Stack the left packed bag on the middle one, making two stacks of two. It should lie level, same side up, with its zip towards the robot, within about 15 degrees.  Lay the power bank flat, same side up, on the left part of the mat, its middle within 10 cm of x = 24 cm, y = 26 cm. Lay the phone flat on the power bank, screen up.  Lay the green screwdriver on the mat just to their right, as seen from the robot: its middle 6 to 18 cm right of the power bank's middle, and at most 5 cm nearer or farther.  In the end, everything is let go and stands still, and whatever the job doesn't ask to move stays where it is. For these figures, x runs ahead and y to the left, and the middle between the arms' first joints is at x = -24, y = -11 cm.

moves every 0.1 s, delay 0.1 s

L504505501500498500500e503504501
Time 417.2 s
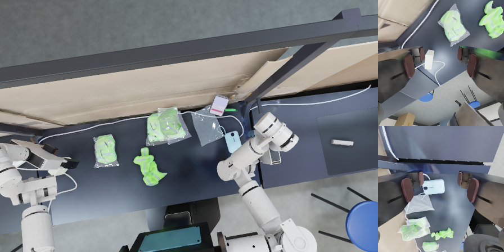C586 R583835251498600497513497401101e545788227 L363807239503600492586494450102e343765208

R502499503 L516520503498491501500e514515503
R502499503 L529537506496484502500e526527504
R501499502 L541551507495479503500e536537503
L549557505496476504500e541542500
L552557501497476503500e543543496
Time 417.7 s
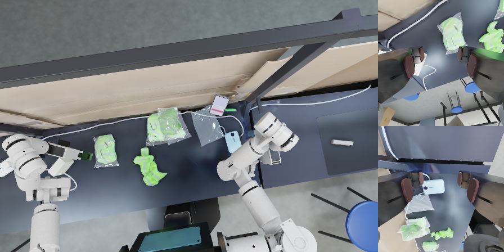C586 R583835251498600497513497401101e545788227 L375822244502599490597496478102e352775209

L550551498497479502500e541539493
L542540496498484502500e535529493
L527524496499490501500e523518495
L512510496499497500500e510507498
L504503497
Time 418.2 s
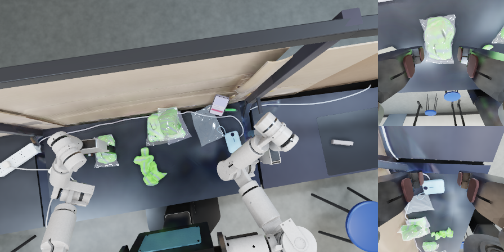C586 R583835251498600497513497401101e545788227 L394842244502599488600499508102e368791206

L502501498
L502501498
L502501498
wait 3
L499506501
L498511502
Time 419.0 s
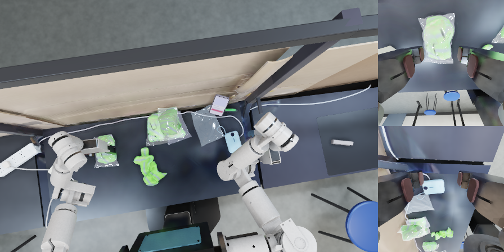C586 R583835251498600497513497401101e545788227 L395843244502599488600499508102e368791206

L497514501500501500500
L497514501500502500500
L497511500e490501497
L498511499e491501496
L499513498
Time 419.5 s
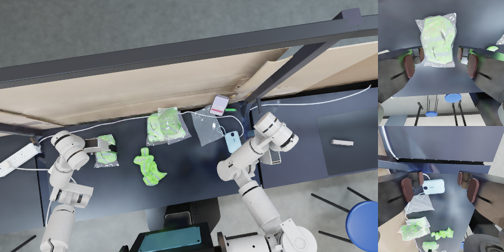C586 R583835251498600497513497401101e545788227 L394849245502599488600499506102e365793203

L500514497
L500514497
L499514498
L500515497
L500515497
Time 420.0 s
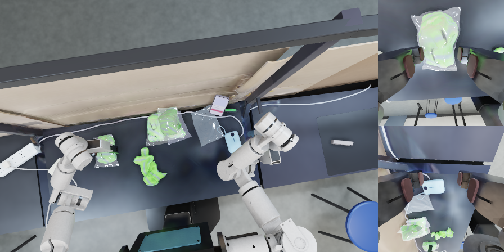C586 R583835251498600497513497401101e545788227 L394856244502599488600499507102e364797200

L500512498
L500506498499500500460
L500502499500500500460
L500500500500500500460
L500500500500500500460
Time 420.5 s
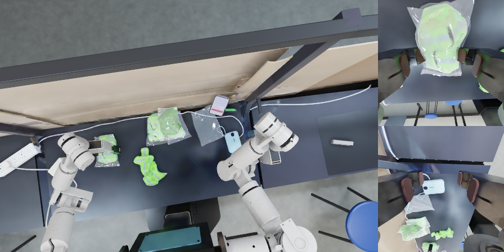C586 R583835251498600497513497401101e545788227 L394860243502599487600499507053e363798198

L500500500500500500460
L500500500500500500460
L500494500
L500488500
L500486501
L500486501
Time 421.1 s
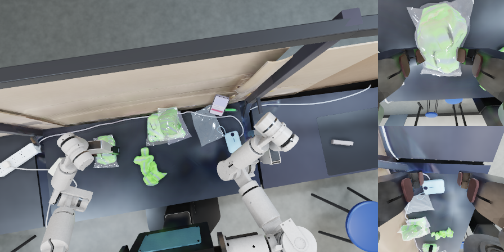C586 R583835251498600497513497401101e545788227 L393858242501599487600500507053e363798199

L501486501
L501490501
L500490501
L500487500
L501486501
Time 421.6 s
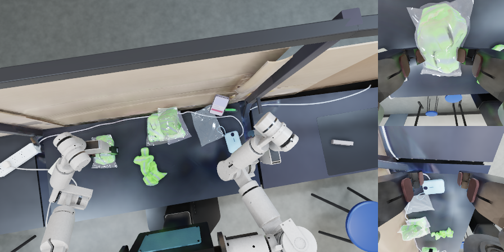C586 R583835251498600497513497401101e545788227 L393851243501599487600500507053e364795202

L501486501
L500485500
L501490501
L501496501
Le495497501
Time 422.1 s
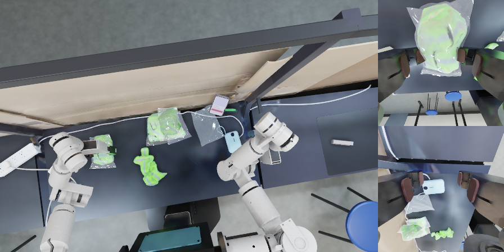C586 R583835251498600497513497401101e545788227 L393845243501599487600500507053e366792204

Le495497501
hold
hold
hold
hold
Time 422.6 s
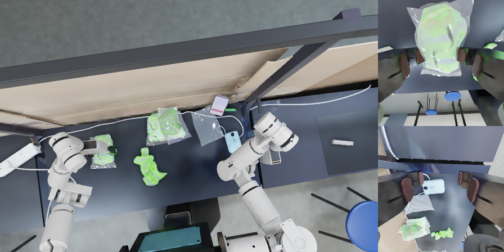C586 R583835251498600497513497401101e545788227 L394845243502599487600499507053e365791205

L505500503e502497503
L520500509499501499490e508492508
L539499516498501498490e515484516
L555497521498501498490e522476521
L564496523498501498490e528469524
L568495524e532464524
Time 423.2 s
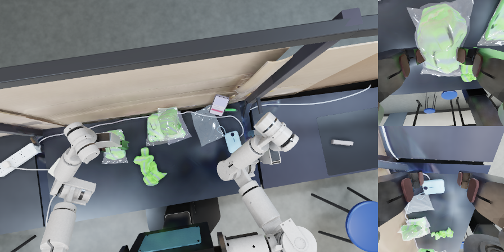C586 R583835251498600497513497401101e545788227 L412845250505599484600496506053e372783212

L567495524499498500490e535459523
L562496523499496501490e536457520
L554496522501496502490e536457516
L545496522502495503490e533461511
L533497521503495503490e529465507
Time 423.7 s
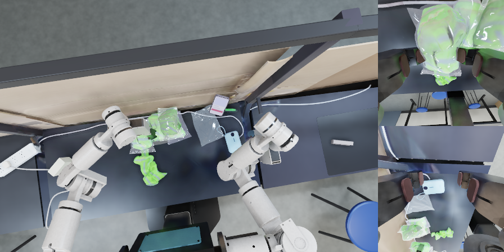C586 R583835251498600497513497401101e545788227 L445843263505599484599497512053e389764222

L523497517503496502490e521474504
L512498510502497502490e513484502
L504499504e506492501
hold
hold
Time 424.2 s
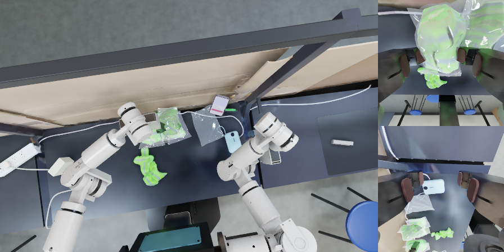C586 R583835251498600497513497401101e545788227 L453843269503599487599500517052e397754224

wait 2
L502505500
L505511501
L506513501
L505513500e510512496
L504510500e510512496
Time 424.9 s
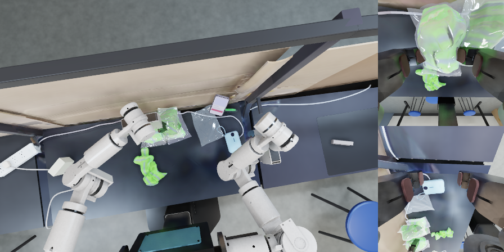C586 R583835251498600497513497401101e545788227 L455846270502599488599500517052e399755223

L504505498499500499540
L501501499499500499540
L500500500500500500540
L500500500500500500507
L500500499500500500505
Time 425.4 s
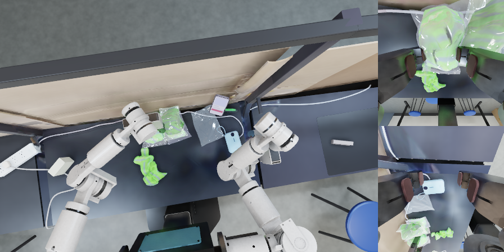C586 R583835251498600497513497401101e545788227 L455848270503599487599500517088e401757223

hold
hold
hold
hold
hold
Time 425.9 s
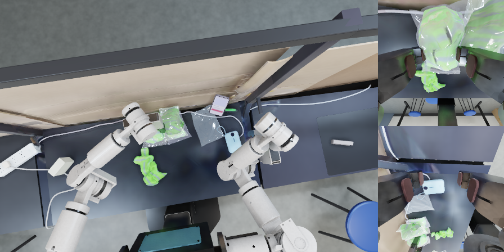C586 R583835251498600497513497401101e545788227 L456848270503599488599499517092e401757223

hold
L500494500
L500488500
L500487500
L500485501
L500487500
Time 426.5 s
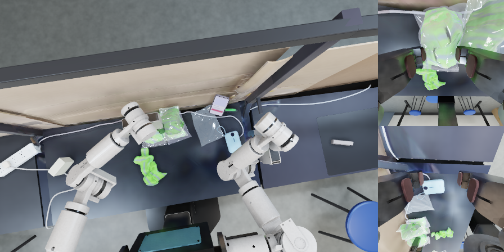C586 R583835251498600497513497401101e545788227 L455844269503599487599500517092e401755223

L500488500500500500510
L500487499500500500510
L500485499
L500485499
L500485500
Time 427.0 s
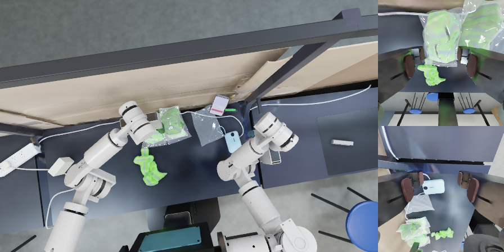C586 R583835251498600497513497401101e545788227 L455837269502599487599500517101e401752223

L500486500
L500486499
L500486499
L500492500
L500498500
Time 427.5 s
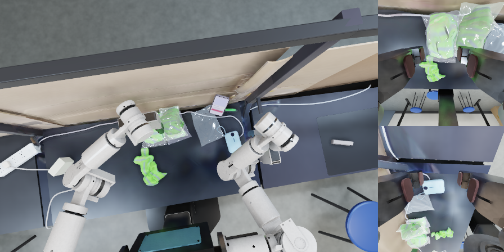C586 R583835251498600497513497401101e545788227 L455830268503599487599500517101e402748224

hold
hold
R504501497499502499500e502502500
R517505488496506496500e508508499
R536509476492512491500e516516499
R553511462488518486500e525523497
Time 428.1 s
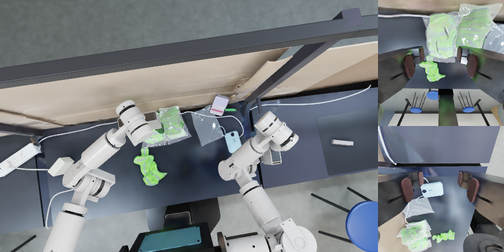C586 R588836248502600493506493400101e548790226 L455830268503599487599500517101e402747224

R567509448485523481500e534530494
R579502434483527475500e542535489
R586490422481530469500e550539483
R588473413480532463500e558540477
R586453407479532456500e566539469
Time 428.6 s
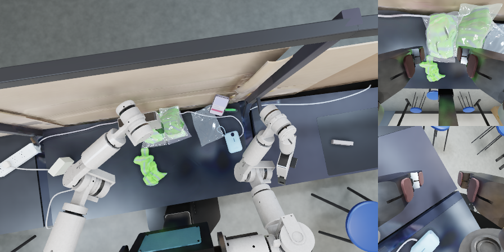C586 R627835215533584456451476416101e569807220 L455830268503599487599500517101e402747224

R578431407479531449500e572536460
R563410413478528443500e578530452
R545394426478524437500e582522444
R524383444477517432500e584511438
R501380466474510428500e585498433
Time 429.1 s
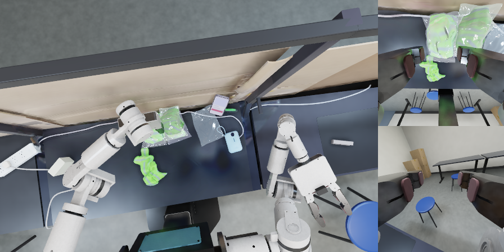C586 R660790172549508413416533456101e608821198 L455830268503599487599500517101e402747224

R479387490472503426500e584484432
R460403511470495426500e581470435
R447427528466488428500e577457439
R440456538462482431500e571445445
R438484541459478434500e564436454
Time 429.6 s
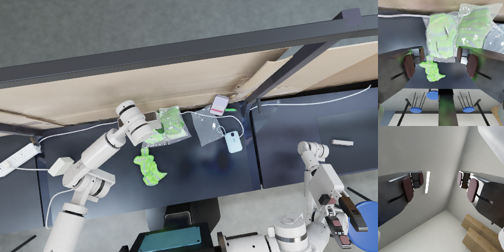C586 R642741174498423436507563423101e649808166 L455830268503599487599500517101e402747224

R443511538456476439500e555429464
R454532529454475445500e547425475
R467546517453475450500e539424485
R480553505454477455500e531427495
R493554494455479460500e523431502
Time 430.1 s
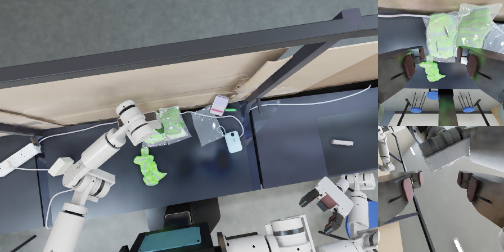C586 R617753189429431485560452436101e675773151 L455830268503599487599500517101e402747224

R503549486458482465500e517438508
R511542481463485470500e511446512
R515533480468487475500e507455514
R516524481475490480500e504465513
R514515485482494485500e502474509
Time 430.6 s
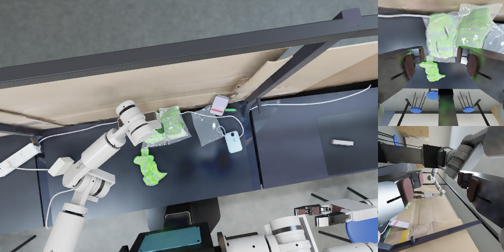C586 R621776180404474493525403504101e683745155 L455830268503599487599500517101e402747224

R509508492490497492500e500485505
R503503497496499497500e499497501
hold
hold
hold
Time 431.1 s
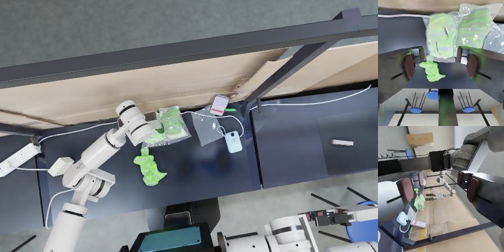C586 R624779178402484491514403518101e683738158 L455830268503599487599500517101e402747224

hold
R500501502499499499500e500498501
R498505507496497495500e500491506
R495511513493495489500e500478513
R493517519489493483500e498467520
R493524523486491477500e496460525
